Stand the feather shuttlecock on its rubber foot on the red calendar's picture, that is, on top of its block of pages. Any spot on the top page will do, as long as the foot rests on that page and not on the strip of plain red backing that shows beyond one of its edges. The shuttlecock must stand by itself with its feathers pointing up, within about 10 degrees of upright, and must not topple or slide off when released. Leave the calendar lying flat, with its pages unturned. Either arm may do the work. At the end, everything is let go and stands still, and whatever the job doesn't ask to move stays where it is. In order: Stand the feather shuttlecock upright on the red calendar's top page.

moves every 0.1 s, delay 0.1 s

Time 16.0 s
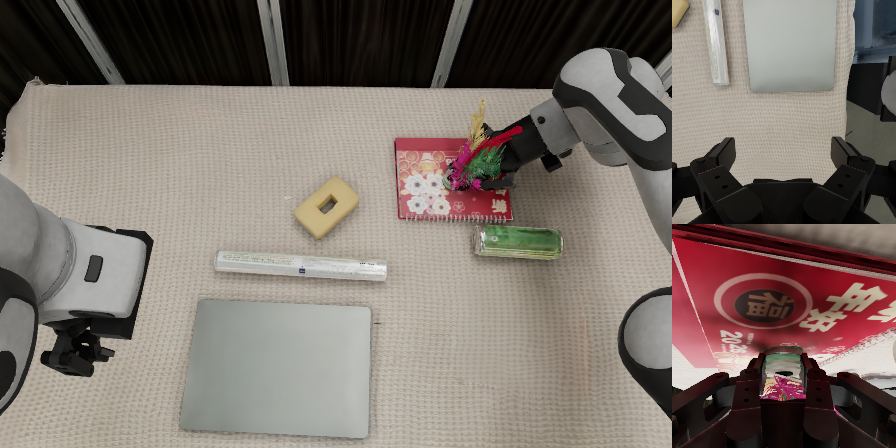C569 R557707353423561479525498403029e592618258 L438641277497600499491499400085e432557159

R500500500500500500538
R500501500500500500538
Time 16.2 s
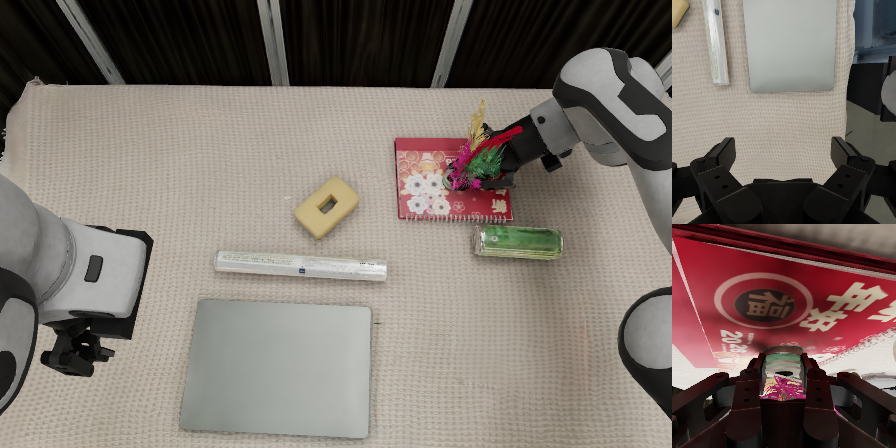C569 R557707353423561479525498403029e592618258 L438641277497600499491499400085e432557159

R501501499500500500529
R501501499500500500520
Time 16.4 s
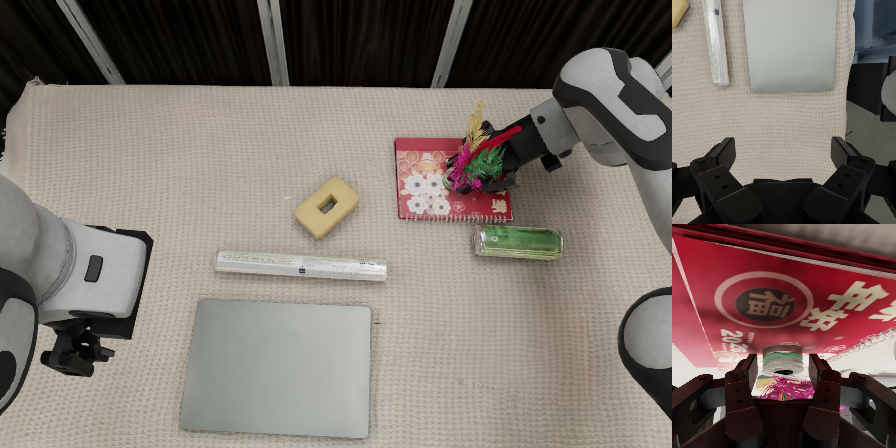C569 R557707353423561479525498403051e592618258 L438641277497600499491499400085e432557159

R501501499500500500510
hold
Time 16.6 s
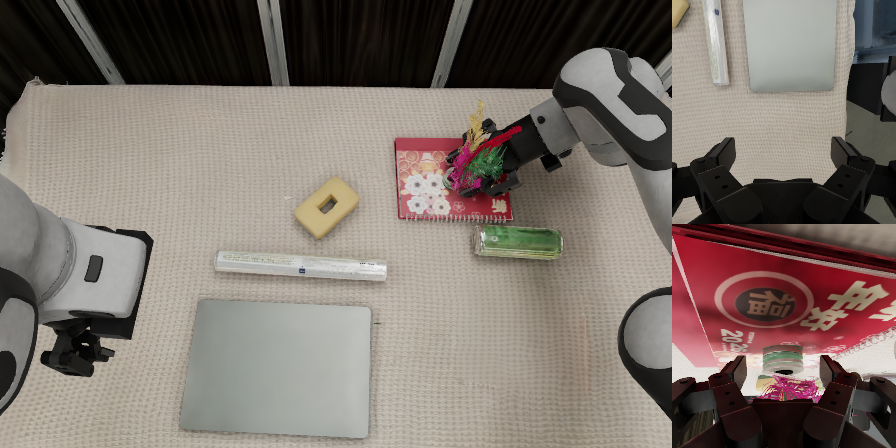C569 R557707353423561479525498403066e592618258 L438641277497600499491499400085e432557159

hold
hold
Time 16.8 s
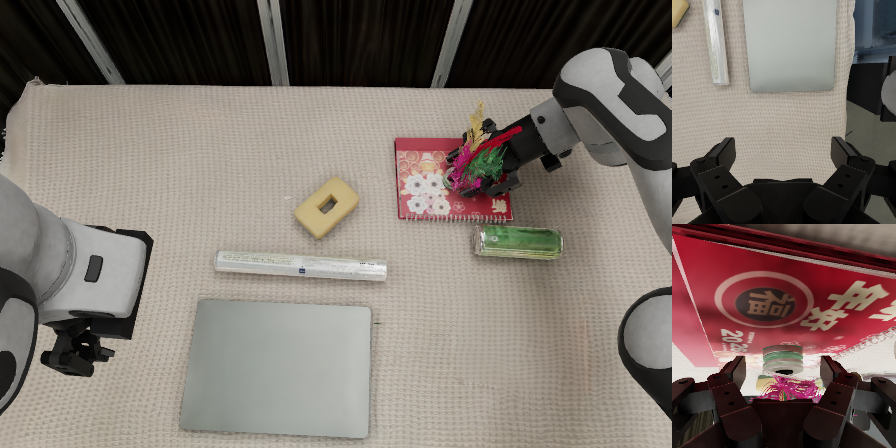C569 R557707353423561479525498403066e592618258 L438641277497600499491499400085e432557159

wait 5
R510496503
R521491506
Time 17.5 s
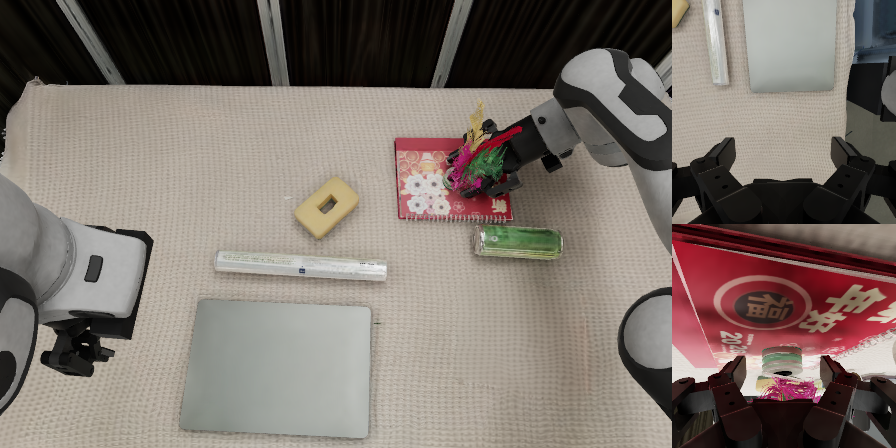C569 R557707352423561479525498403066e592619258 L438641277497600499491499400085e432557159

R536481511
R548473516
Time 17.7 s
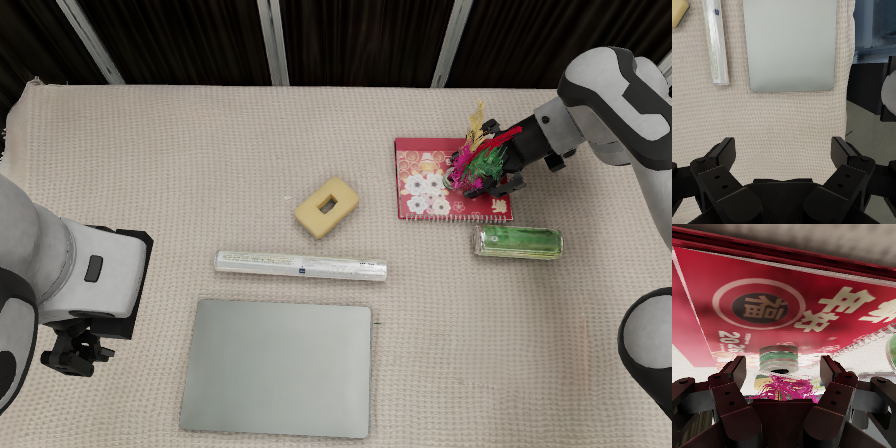C569 R559706352423560478525497403066e592619258 L438641277497600499491499400085e432557159

R548468518
R544467518
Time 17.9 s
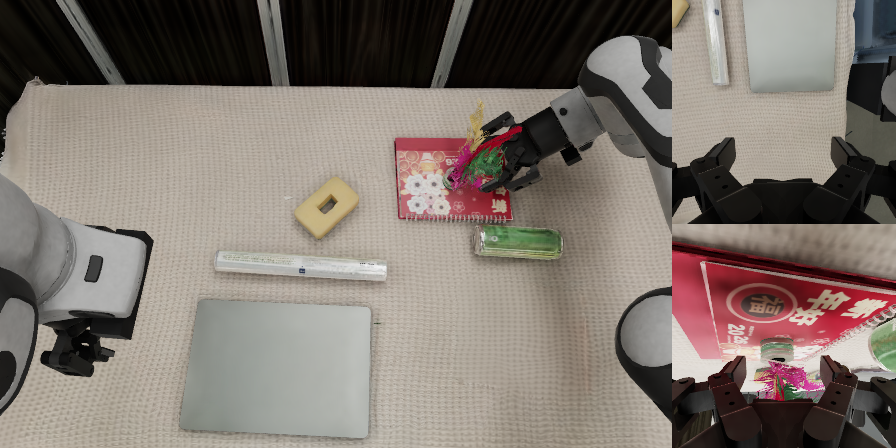C569 R564703353423560478526498403066e593620258 L438641277497600499491499400085e432557159

R530481515
R517495512499503497500
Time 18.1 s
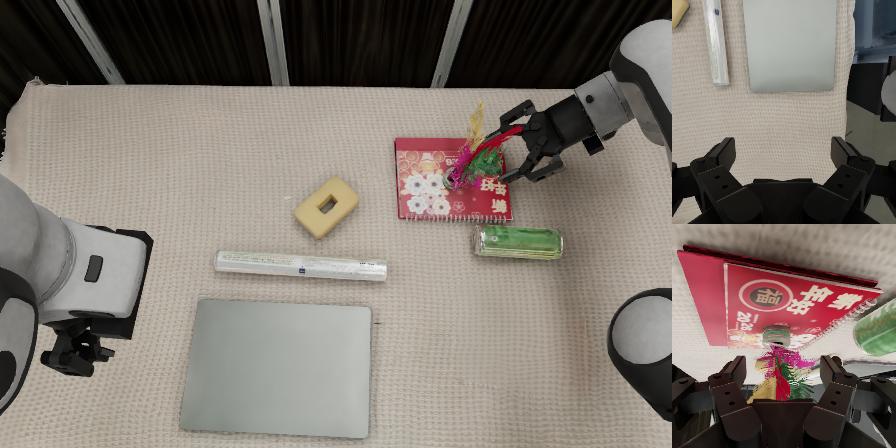C569 R572694355422559478527500404066e593626259 L438641277497600499491499400085e432557159

R508505510499503496500
R503509507498503496500
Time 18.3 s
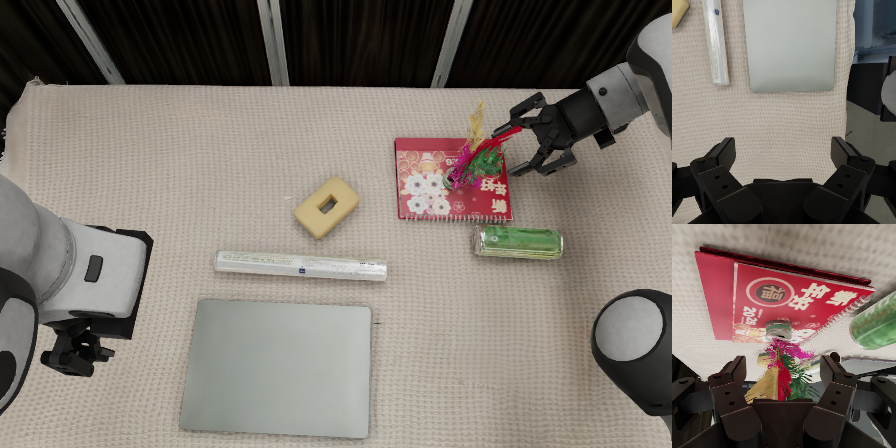C569 R574692356422558478527501404066e591631259 L438641277497600499491499400085e432557159

R503508505498503496500
R505505504497503496500
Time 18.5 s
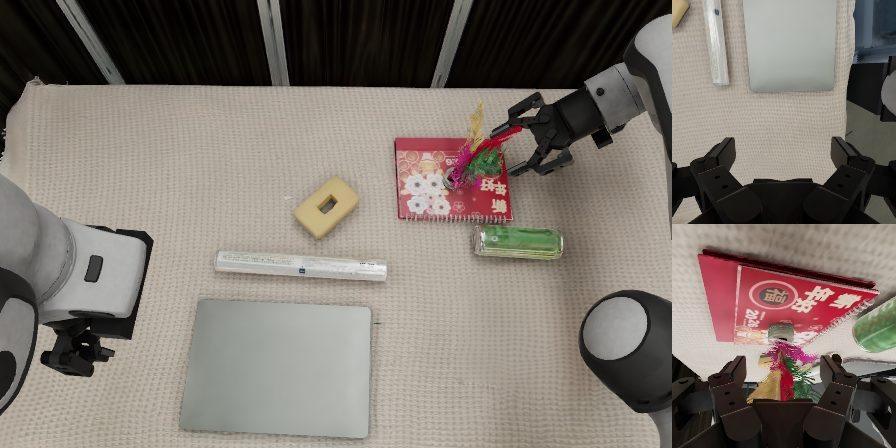C569 R574694356422559478527500404066e590634260 L438641277497600499491499400085e432557159

R506501504499503497500
R506496505e500501500
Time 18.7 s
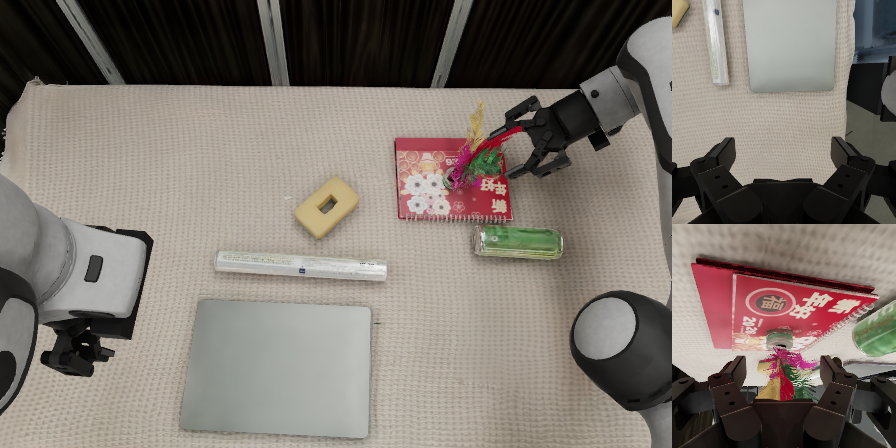C569 R573696356423560477527498404066e589636260 L438641277497600499491499400085e432557159

R505493504e502496500
R503494503
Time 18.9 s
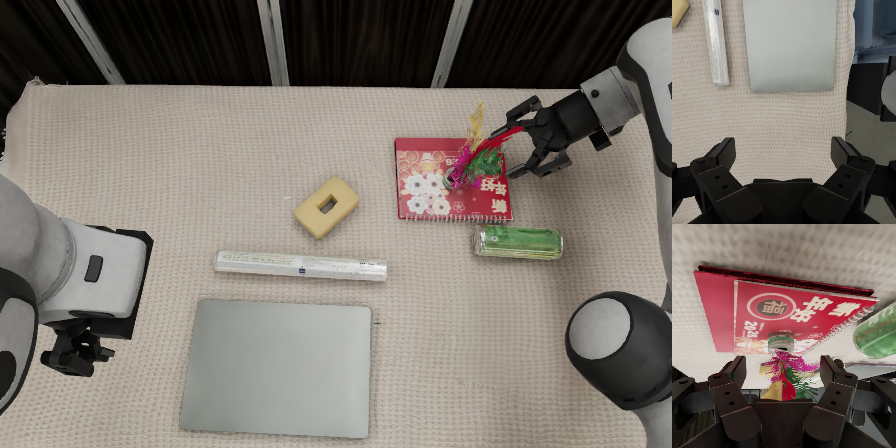C569 R574696357423561478526497403066e588637260 L438641277497600499491499400085e432557159

R501496501
R500497500
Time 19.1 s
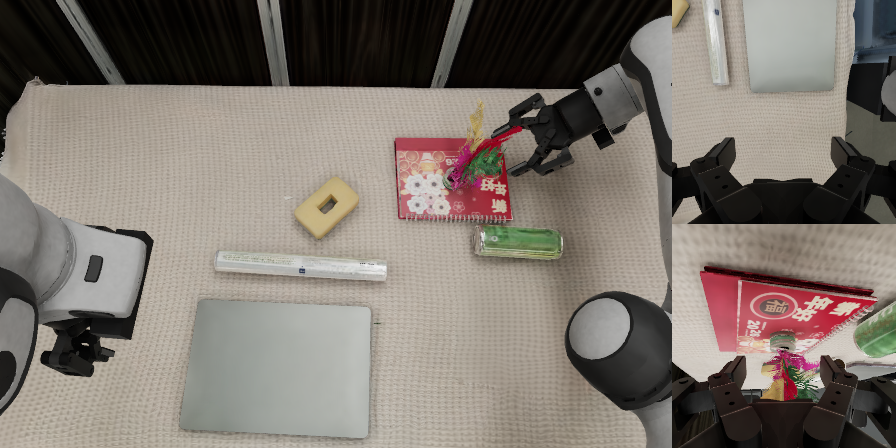C569 R575695357424561479525498403066e588637260 L438641277497600499491499400085e432557159

R500498500
R500498500
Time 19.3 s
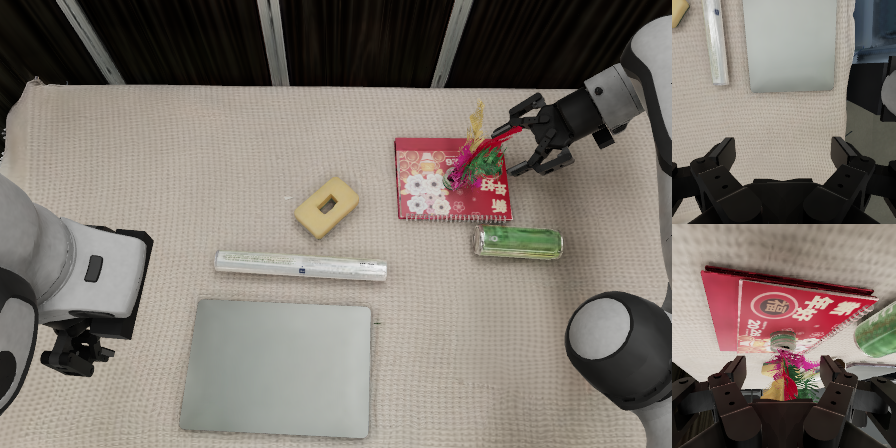C569 R575695358423561480525498403066e588637260 L438641277497600499491499400085e432557159

hold
hold
